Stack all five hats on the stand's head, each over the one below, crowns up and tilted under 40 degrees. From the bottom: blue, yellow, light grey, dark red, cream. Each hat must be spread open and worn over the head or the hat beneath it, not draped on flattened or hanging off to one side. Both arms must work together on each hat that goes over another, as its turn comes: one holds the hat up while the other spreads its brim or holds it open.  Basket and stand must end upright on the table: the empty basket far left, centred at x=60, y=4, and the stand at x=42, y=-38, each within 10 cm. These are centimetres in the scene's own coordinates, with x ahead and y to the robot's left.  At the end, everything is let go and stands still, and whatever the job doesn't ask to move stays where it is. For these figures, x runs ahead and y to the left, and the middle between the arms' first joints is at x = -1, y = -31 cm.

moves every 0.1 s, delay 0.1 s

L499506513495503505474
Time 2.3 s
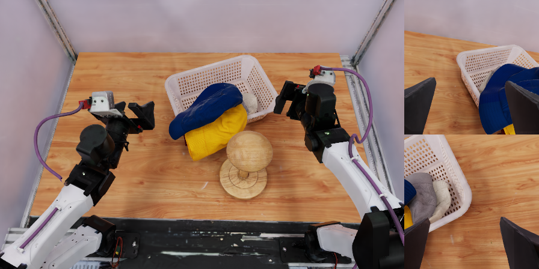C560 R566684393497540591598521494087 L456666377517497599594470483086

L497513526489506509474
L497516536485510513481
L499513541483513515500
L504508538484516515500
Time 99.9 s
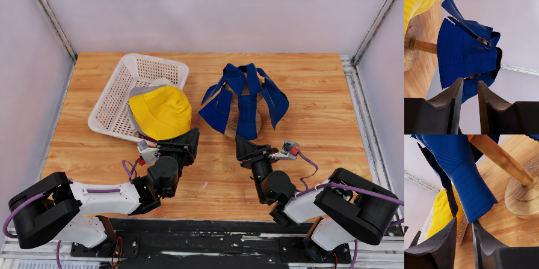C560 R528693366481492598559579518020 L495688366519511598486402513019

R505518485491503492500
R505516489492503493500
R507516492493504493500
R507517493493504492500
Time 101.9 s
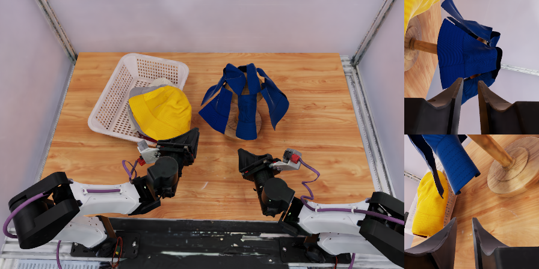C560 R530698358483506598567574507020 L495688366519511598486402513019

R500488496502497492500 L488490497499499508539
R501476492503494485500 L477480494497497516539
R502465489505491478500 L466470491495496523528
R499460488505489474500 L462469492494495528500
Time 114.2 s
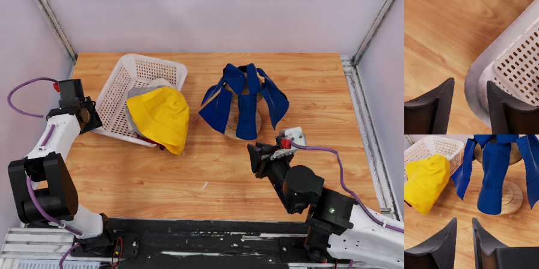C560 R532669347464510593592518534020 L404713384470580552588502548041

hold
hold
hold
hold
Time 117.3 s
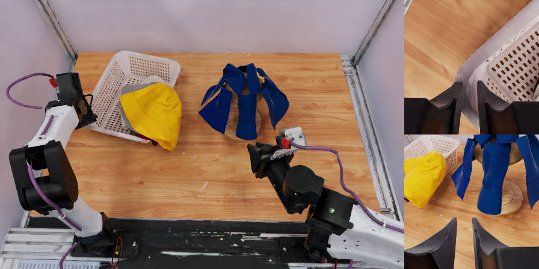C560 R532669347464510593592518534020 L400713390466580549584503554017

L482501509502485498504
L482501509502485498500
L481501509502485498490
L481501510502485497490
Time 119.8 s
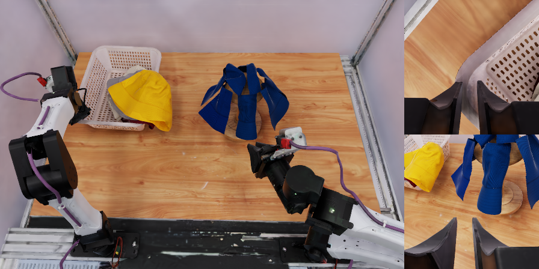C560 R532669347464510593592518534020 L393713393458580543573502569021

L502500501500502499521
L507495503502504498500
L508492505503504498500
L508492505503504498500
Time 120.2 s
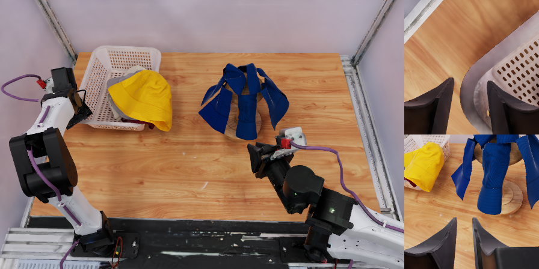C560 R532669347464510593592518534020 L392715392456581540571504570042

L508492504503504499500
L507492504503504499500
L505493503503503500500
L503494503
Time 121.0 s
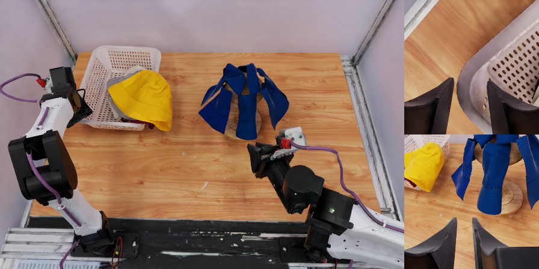C560 R532669347464510593592518534020 L393714393459580543573501568042

hold
hold
hold
L502484497
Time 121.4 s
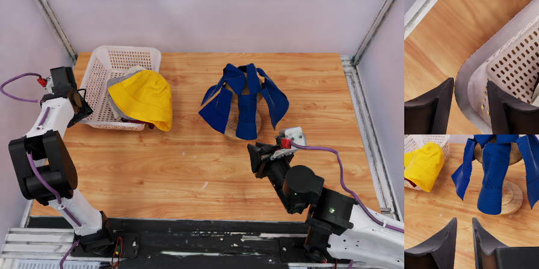C560 R532669347464510593592518534020 L393713393459580544573501568042

L504468494
L509456490503499498500
L512447490507498496500
L518451488513497493478
L524461487516497489478
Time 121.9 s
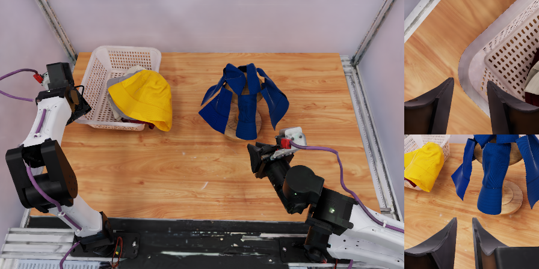C560 R532669347464510593592518534020 L396704390460579547574498567039

L529472486519497486484
L532483484519497483500
L533486487521497482500
L533483492524497482500
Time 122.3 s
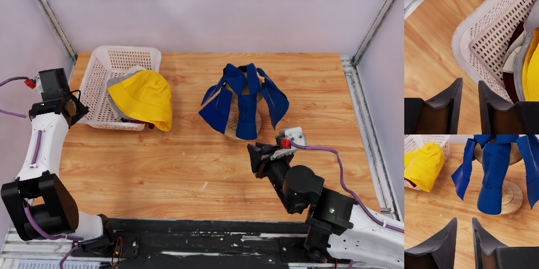C560 R532669347464510593592518534020 L403694384466573559572479567021

L534479495525497482500
L533477496526497482500
L532475497526497481500
L532476496526497481500
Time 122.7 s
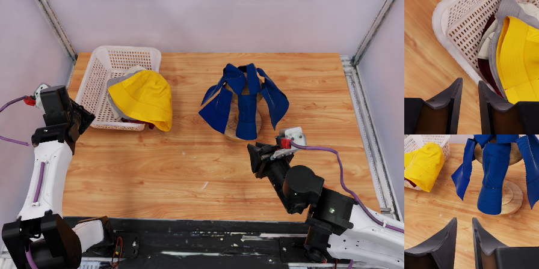C560 R532669347464510593592518534020 L413689379474562574566455560021

L533478496525497481500
L535480496525497480500
L539487496523496478500
L540493496521496477500
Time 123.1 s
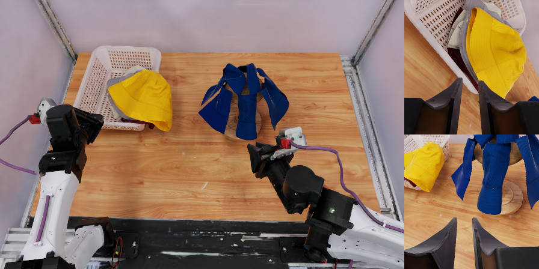C560 R532669347464510593592518534020 L426684374484544588555430545021

L527495501515495482500
L524498502513493481500
L524499502513492480500
L523502501511493482500
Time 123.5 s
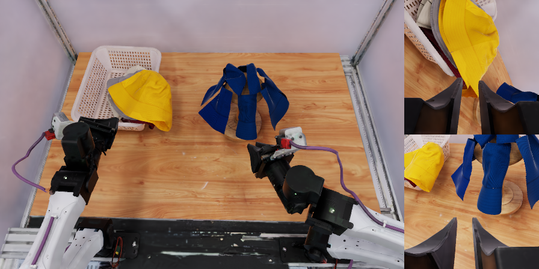C560 R532669347464510593592518534020 L438685372491534594542416534021

L527505499510494481500
L521498500512491482500
L521499500512491482500
L512497502509492486500
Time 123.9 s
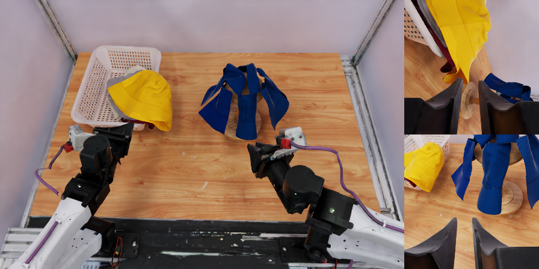C560 R532669347464510593592518534020 L448689370497529596531409528021

L506494504508491487500
L504493505508491488500
L507499503506493490500
L508504502504495491500
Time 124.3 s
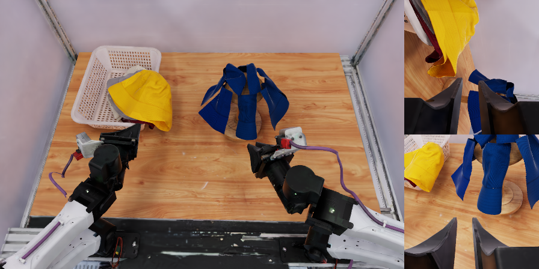C560 R532669347464510593592518534020 L454688369497520598519404520021

L504502503504494492500
L503501503504494493500
L504501502503495494500
L504502502503495494500
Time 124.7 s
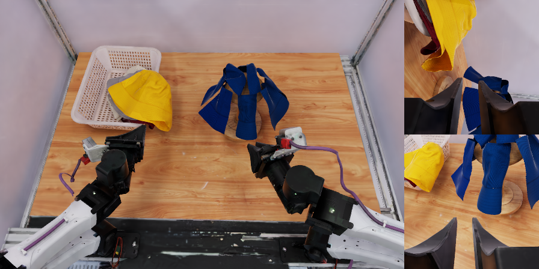C560 R532669347464510593592518534020 L457688368497517598513402517021

L503502502502496495500
L501503502502496496500
L499502503501496497500
L497502503500496498500
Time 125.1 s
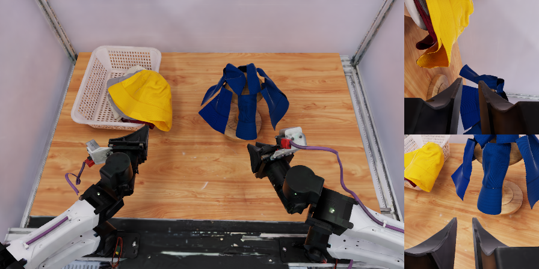C560 R532669347464510593592518534020 L458688368496514599509402515021

L497503503499497499500
L497504503499497499500
L498504503
L498504503
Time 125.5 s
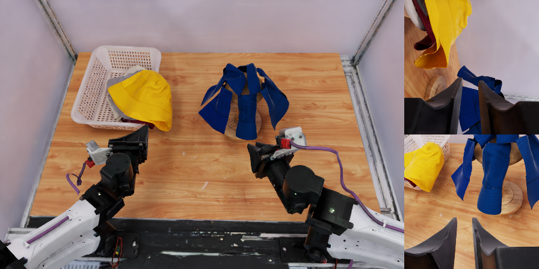C560 R532669347464510593592518534020 L458688369495514599508401515021

L499503502
hold
hold
hold
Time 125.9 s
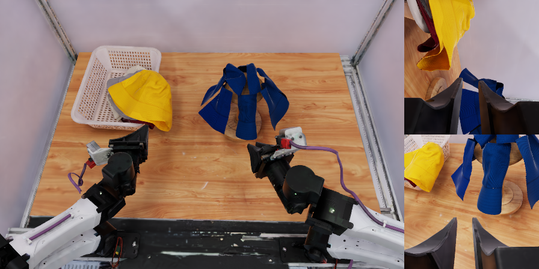C560 R532669347464510593592518534020 L458689369493515599507401515021

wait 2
L508510505503499499500
L515518510506498498500
L519524512507498497500
L513511509508498496500
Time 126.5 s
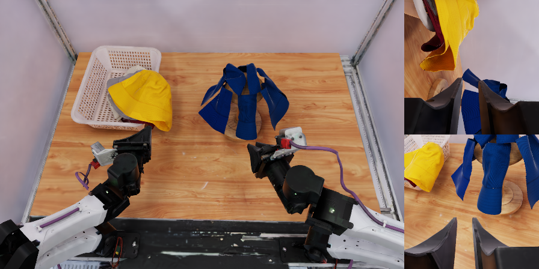C560 R532669347464510593592518534020 L460696371492516598509402517021

L509491508513497492500
L508478508516496489500
L509490507512497492500
L507496505509498495500
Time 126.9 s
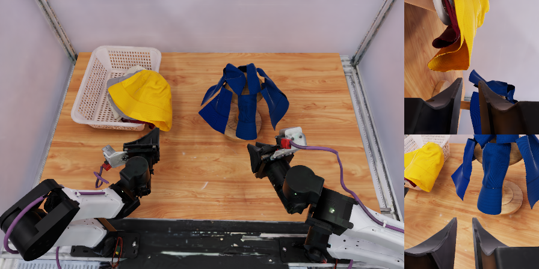C560 R532669347464510593592518534020 L465702374491512599507401512021

L504491504509498495500
L504490504509498495500
L505495503507499497500
L506497504506499498500
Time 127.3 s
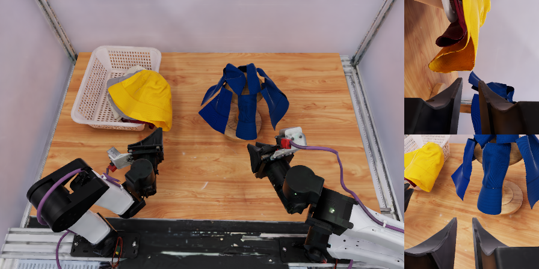C560 R532669347464510593592518534020 L466703375489507599503400507021

L507496504505500498500
L506493503505500498500
L506491503504500499500
L505490503504500499500
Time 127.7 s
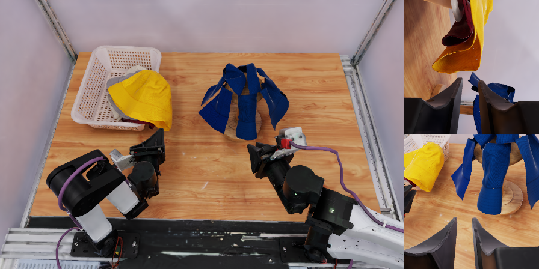C560 R532669347464510593592518534020 L466704375488504599501400505021

L505492503
L505494503
L506496503
L506496503
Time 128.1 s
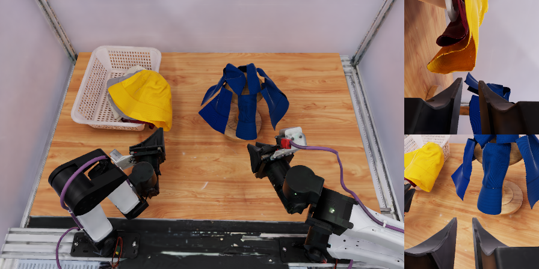C560 R532669347464510593592518534020 L466703376487502599500400502021

L504497502
L502499501
hold
hold
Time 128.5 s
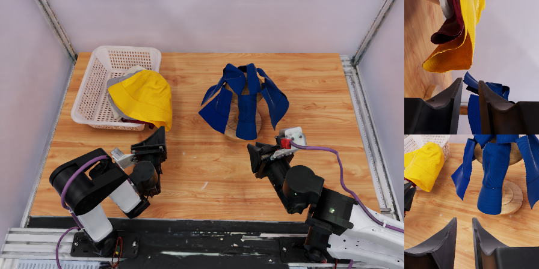C560 R532669347464510593592518534020 L467702376488501599501400501021

L496499503499493500500
L491498506499486500500
L487498509499481500500
L483501511499479501500
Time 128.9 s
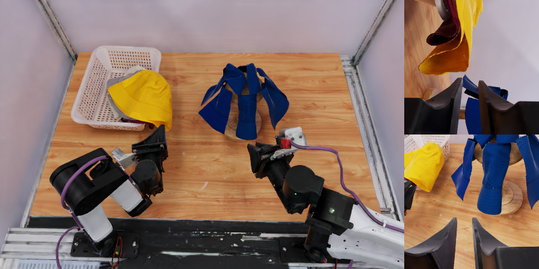C560 R532669347464510593592518534020 L467700378480500598499400500021

L483506512497483502500
L486509511496488503500
L488507510497492503500
L490507510497495502500
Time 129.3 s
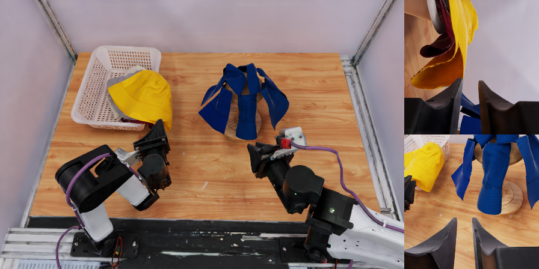C560 R532669347464510593592518534020 L465699381469500595499400500021

L490508511497496502500
L491507512497497502500
L493507512498498502500
L494507510498498502500
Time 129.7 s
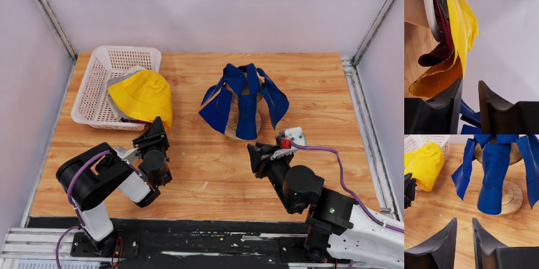C560 R532669347464510593592518534020 L464699384465500594499400500021

L496507506497500502500
L498505504
L498504503
L498503503
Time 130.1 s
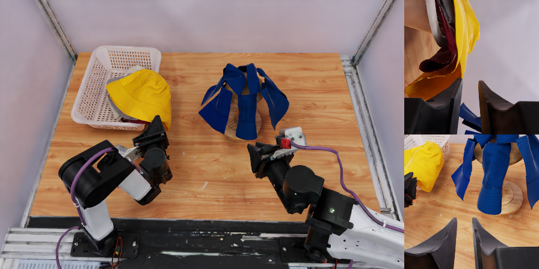C560 R532669347464510593592518534020 L463700385464501593500400501021

L498503503
L498502502
L498501501
hold
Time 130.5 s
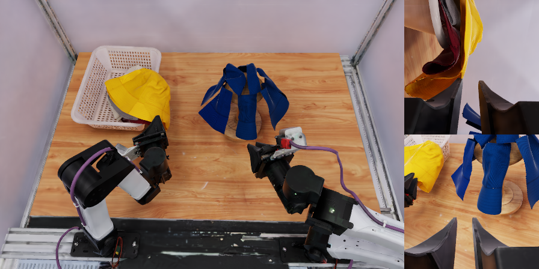C560 R532669347464510593592518534020 L463702386465502594502400503021

hold
hold
hold
L500499497
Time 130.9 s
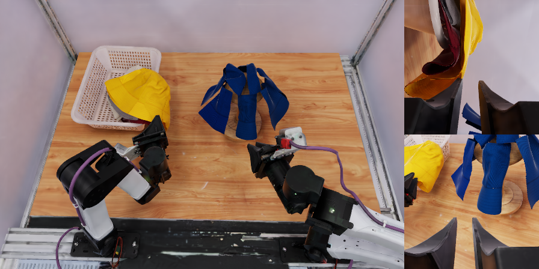C560 R532669347464510593592518534020 L463701386465502594501400503021

L501499494
L502499492
L503500489
L503502487
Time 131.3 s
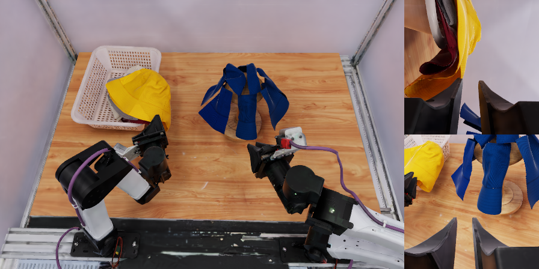C560 R532669347464510593592518534020 L463700385465502594500400502021

L504504486
L501504488
L498505490
L497504491
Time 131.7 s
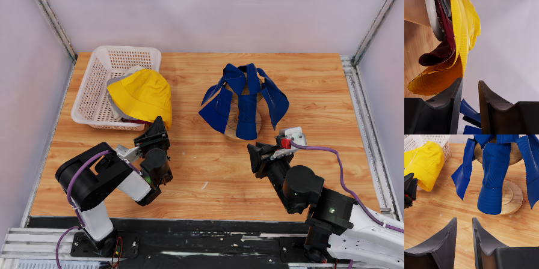C560 R532669347464510593592518534020 L464700384466501594500400502021

L498504492
L498504492
L499505492
L499504493
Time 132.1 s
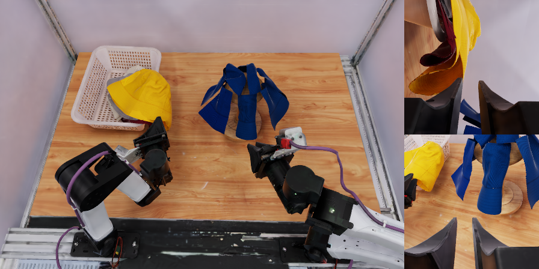C560 R532669347464510593592518534020 L464701383465502594501400502021

L499501496
hold
hold
hold
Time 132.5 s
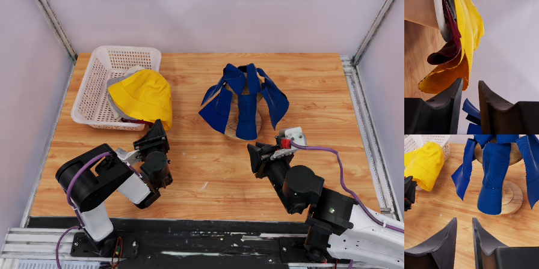C560 R532669347464510593592518534020 L464701382465502594501400503021

hold
hold
hold
hold
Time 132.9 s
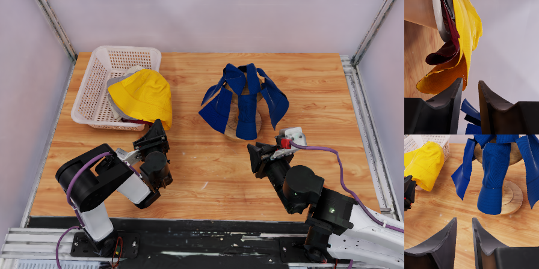C560 R532669347464510593592518534020 L464701382465502593500400502021

L500502500
L500504500
L501505500
L501506501
L501507501
L501507501
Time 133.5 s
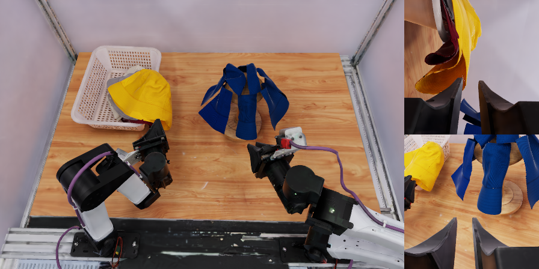C560 R532669347464510593592518534020 L464701382465501594500400501021

L499506505
L498506509
L497506509
L497505511
